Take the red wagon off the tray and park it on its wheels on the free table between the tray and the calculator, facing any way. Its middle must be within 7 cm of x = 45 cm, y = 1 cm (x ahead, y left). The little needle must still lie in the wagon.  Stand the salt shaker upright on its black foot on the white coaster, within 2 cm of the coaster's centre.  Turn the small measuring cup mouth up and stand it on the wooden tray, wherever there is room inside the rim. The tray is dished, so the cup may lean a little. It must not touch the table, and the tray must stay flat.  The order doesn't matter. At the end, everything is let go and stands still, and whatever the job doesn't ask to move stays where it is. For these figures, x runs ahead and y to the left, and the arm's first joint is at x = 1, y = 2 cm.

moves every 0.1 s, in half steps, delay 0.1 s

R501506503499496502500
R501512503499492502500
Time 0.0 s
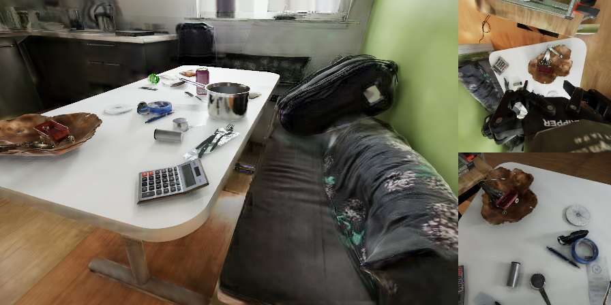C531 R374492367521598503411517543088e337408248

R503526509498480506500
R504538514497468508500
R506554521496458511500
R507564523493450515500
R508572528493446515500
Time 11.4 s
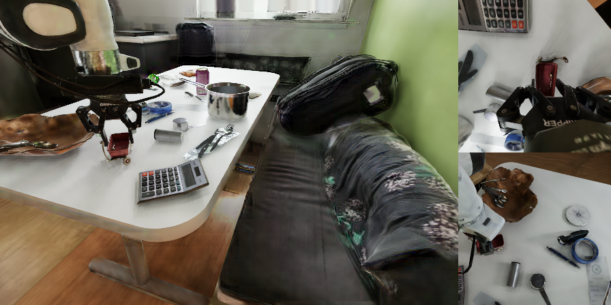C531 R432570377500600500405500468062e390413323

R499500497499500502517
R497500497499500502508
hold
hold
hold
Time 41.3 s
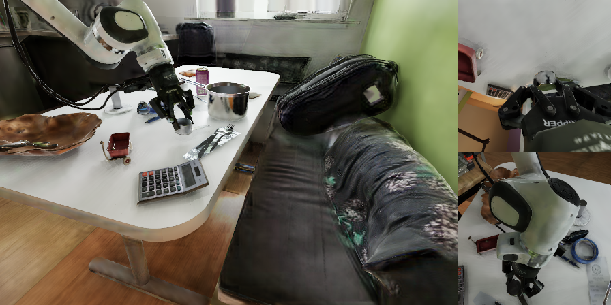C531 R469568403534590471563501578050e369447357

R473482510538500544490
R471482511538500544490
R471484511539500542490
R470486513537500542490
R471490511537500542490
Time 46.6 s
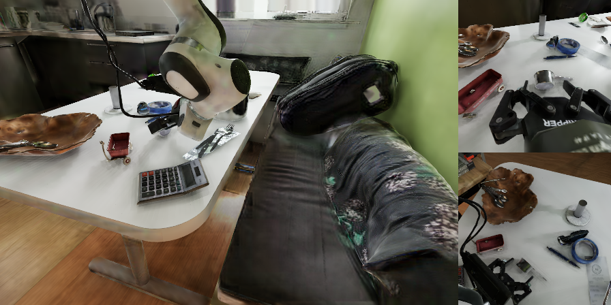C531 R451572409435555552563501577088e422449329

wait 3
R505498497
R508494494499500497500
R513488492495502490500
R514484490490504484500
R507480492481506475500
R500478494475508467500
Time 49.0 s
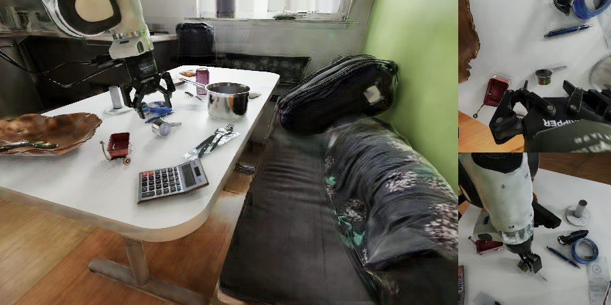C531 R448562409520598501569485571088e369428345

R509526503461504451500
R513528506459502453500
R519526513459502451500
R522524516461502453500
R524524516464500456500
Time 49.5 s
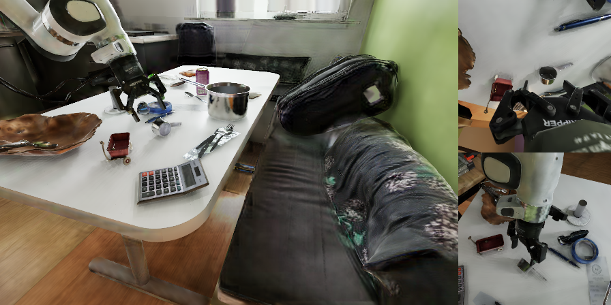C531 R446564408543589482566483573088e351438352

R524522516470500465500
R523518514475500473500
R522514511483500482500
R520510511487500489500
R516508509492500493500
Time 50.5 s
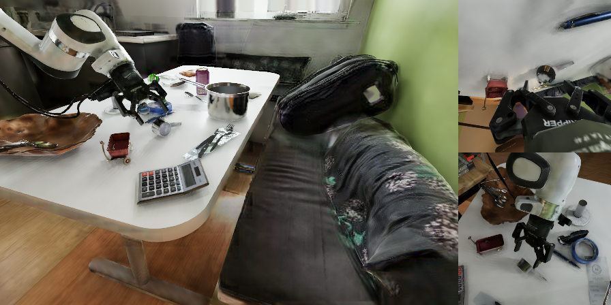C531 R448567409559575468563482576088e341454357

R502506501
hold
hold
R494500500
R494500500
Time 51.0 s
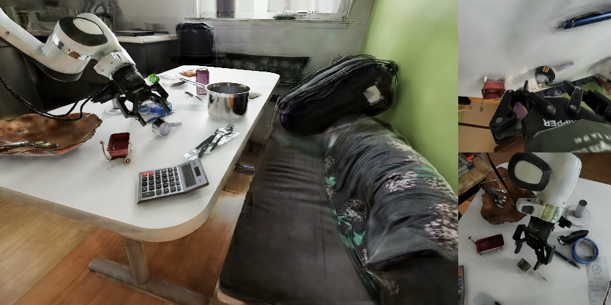C531 R449568410559574468563483576088e342455358

R494500500
R494500498
R496500499
R496498499
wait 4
R499500496
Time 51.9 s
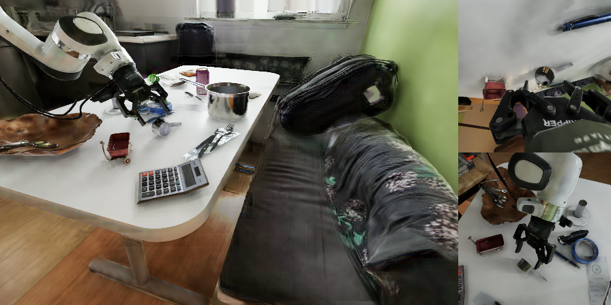C531 R449567410559575469563483576088e342455358

R499502496
R499502496
R499500496
hold
hold
hold
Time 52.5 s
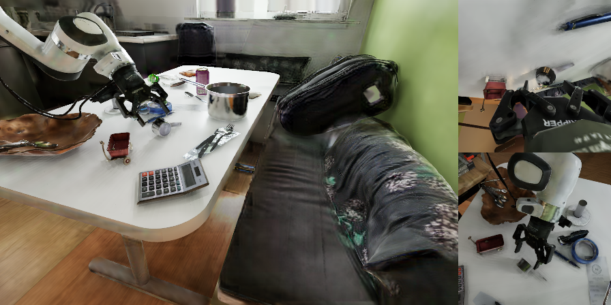C531 R449568409558575468563483576088e342454358

hold
R502502501500500500491
R502506501500500500491
R507510498500500500494
R509516497
R514520496
R520524496
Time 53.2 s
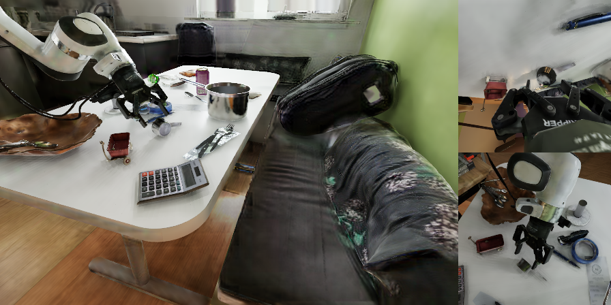C531 R449568408558575468564484575080e343454358

R522524499
R523524501
R520520503
R517518506
R516516508
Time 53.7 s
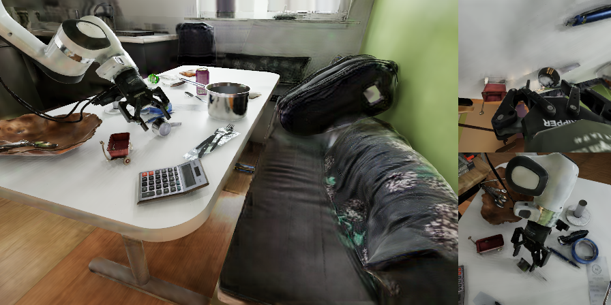C531 R450570407557576467565484575080e344455358

R515514507
R514512509
R514512509
R514512509499498496460
R513512506499498496460
R512508508499500496460
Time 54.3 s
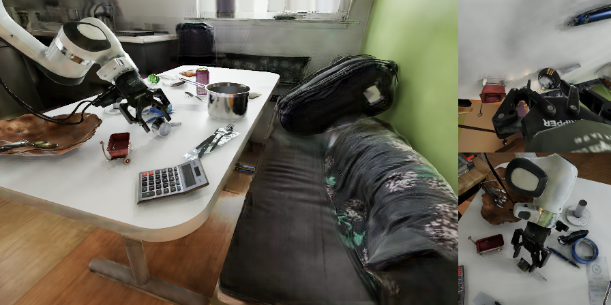C531 R451572407557575467564484575067e344456359

R508504509501500498460
R506500508501500498460
R501498504503502499460
R499498502502502501460
R498498499502502501460
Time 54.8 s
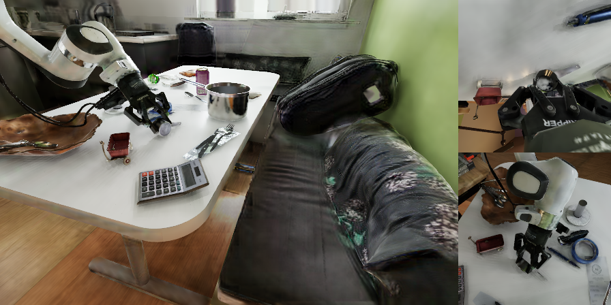C531 R452572408559574468563483576052e344458359

hold
hold
hold
hold
R498492499
R496484499
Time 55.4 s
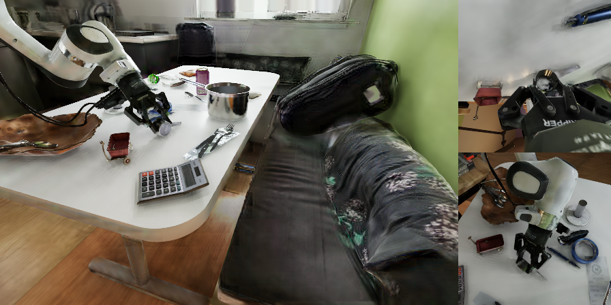C531 R452572408558575468563483575052e344457359

R492470497503494503490
R484456497504488508490
R469444492508476515490
R455436483511468523490
R442438472513460530490
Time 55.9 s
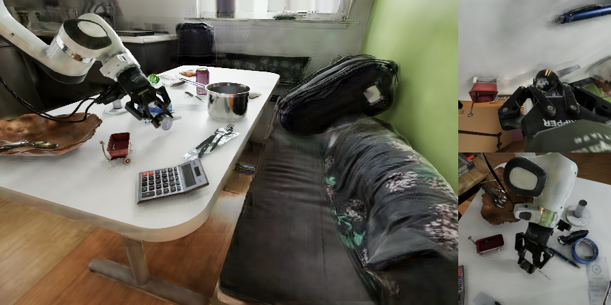C531 R453568411559576474559481579052e344453357

R430442464511456535490
R421450459510454539490
R410456460510450541490
R404464464509448543490
R401466467506448544490
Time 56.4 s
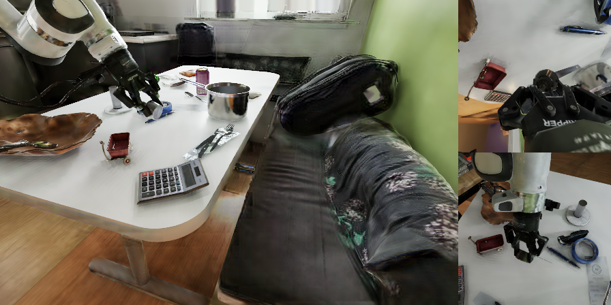C531 R446559408550586494541482590052e348433348

R403466470506446544490
R406462473505446542490
R407462475505444542490
R409462476504444539490
R410464474502444539490
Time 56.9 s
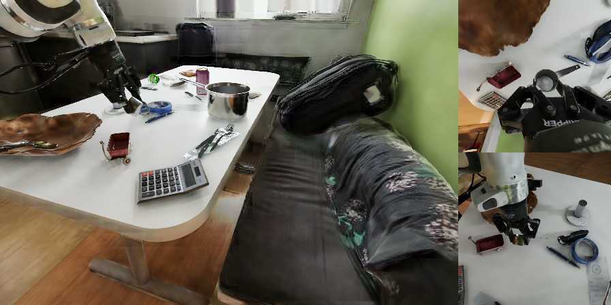C531 R432555405524597509514487598052e365415334

R410468472498446537490
R409474470494446536490
R408476472492446535490
R409482470491446535490
R411484470489448532490
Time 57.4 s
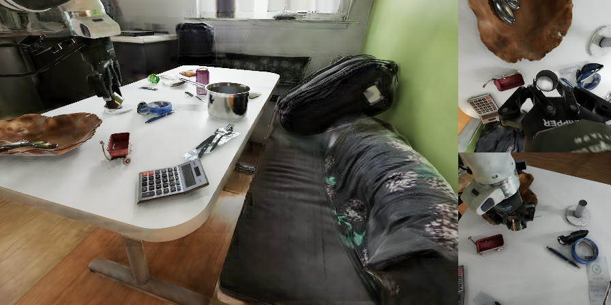C531 R421552402502599510489490599052e374409324

R416486474487448532490
R419488477485448531490
R422492480484448530490
R426496482484448530490
R428502482482448530490
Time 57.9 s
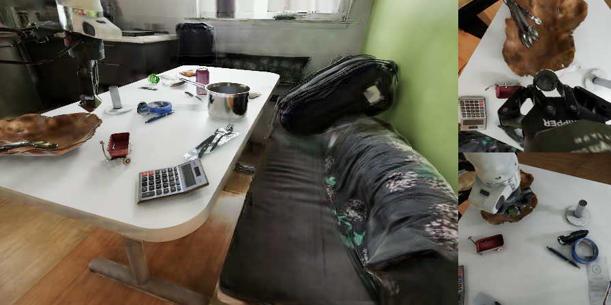C531 R407551397481598499462494592052e375408322

R432510484479448527490
R435518485477448526490
R440524484475446523490
R447530482472446520490
R454532480471444518490
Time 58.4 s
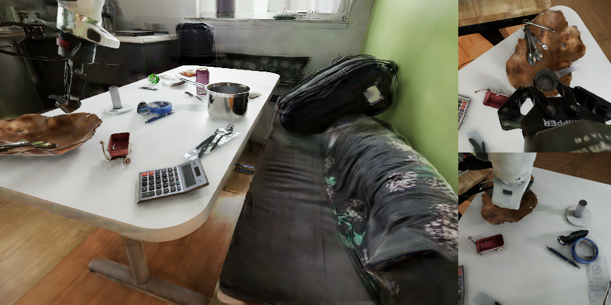C531 R393552394467592478435495576052e376412327

R461538483472448514490
R471540486475454513490
R479534487478462510490
R489532490481470506490
R494526492486476504490
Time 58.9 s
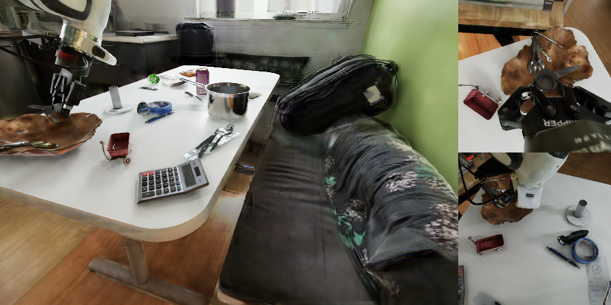C531 R386558392467585460420497561052e377419336

R496522492489478501490
R497518491489480501490
R497512491490482499490
R499510491492486499490
R501512492492488499490
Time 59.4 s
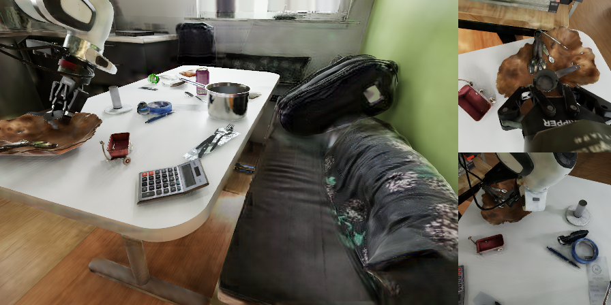C531 R385563392468583454416498554052e377423341

R501510492494488498490
R501506490494488498490
R501502492494490498490
R503500492494490498490
R503498492494490498490
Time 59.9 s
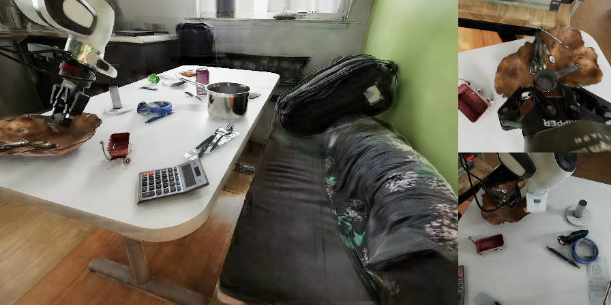C531 R385564392468582453416498554052e378425342

R501498492494490498490
R500498494496492499490
R499500496
hold
hold
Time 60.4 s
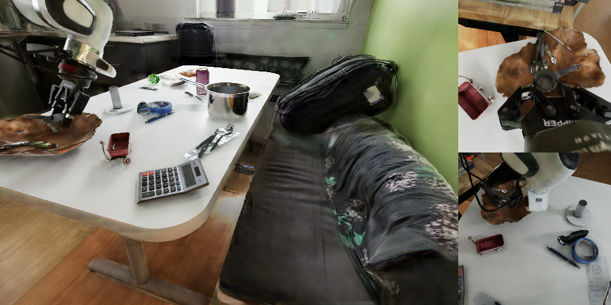C531 R385564391471582450413500550052e377425342

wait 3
R502502501
R502506501
R503512499500502500490
R504518499
R504522501
R505524504
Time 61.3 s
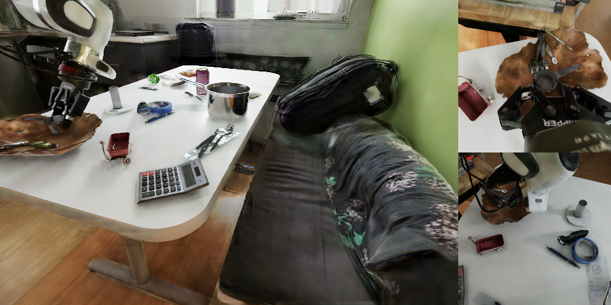C531 R385566391471581449413500550052e377426343

R507520504
R506520506
R506518506
R506518508504504499490
R506518508504504499490
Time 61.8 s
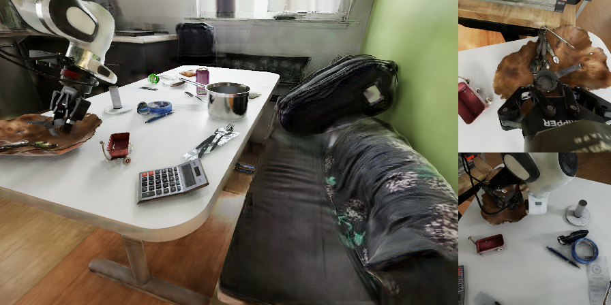C531 R385568390471580448413500550052e378428344

R504516508504504499490
R504514508504504499490
R504512508504504499490
R503510509504504499490
R503508509504504499490
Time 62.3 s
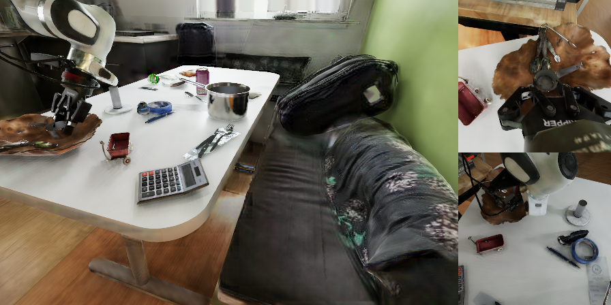C531 R385569390470580448413501550052e378429345

R501508509504504499490
R500506506504502499518
R499504504504502499518
R496502501502502501518
R494500498502502501511
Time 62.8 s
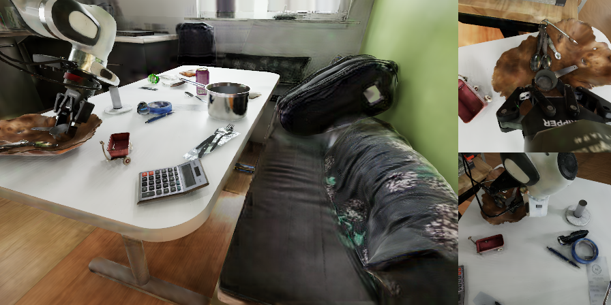C531 R386570391471582450414500551062e378429345

R495500496
R495500496
R495498496
R495498496
R497496497
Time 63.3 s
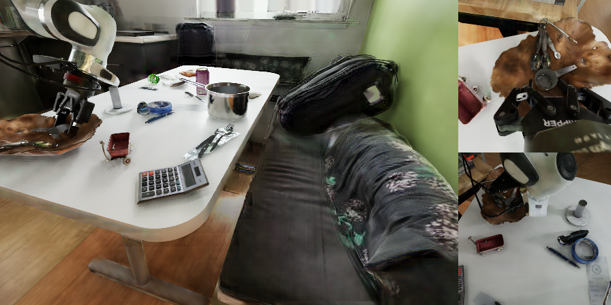C531 R386571391470582451414500551069e378429345

R499496497
R499494497
R500494500
R500494500
R500496500
hold
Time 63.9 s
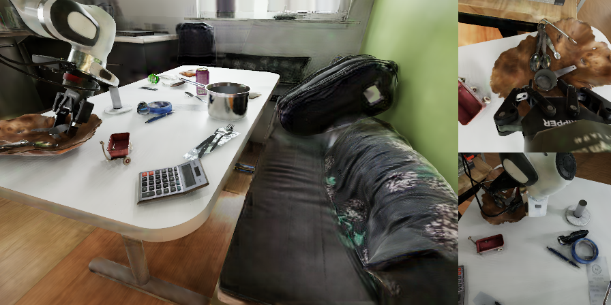C531 R386570391470582451414500551069e378429345

hold
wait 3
R503494503
R504488508
R511470518
R516454527
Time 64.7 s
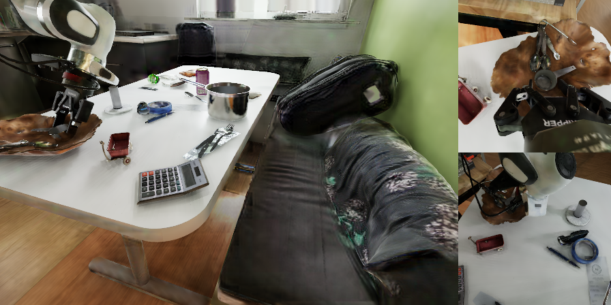C531 R386570392470582451414500551069e378428344

R520434534
R525418538
R526408536
R525404532
R523410525494498498500
